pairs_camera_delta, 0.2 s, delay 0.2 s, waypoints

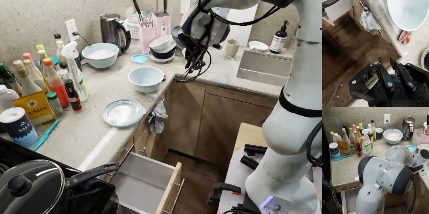R 141 -191 1071, -27 62 74, -47 -75 46, 30. Camera 674, 0 -76 -65

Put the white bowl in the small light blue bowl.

position x=+16 y=-38 z=+51 rotation rx=+3.6 ry=+5.1 rz=+2.3 grip=-1
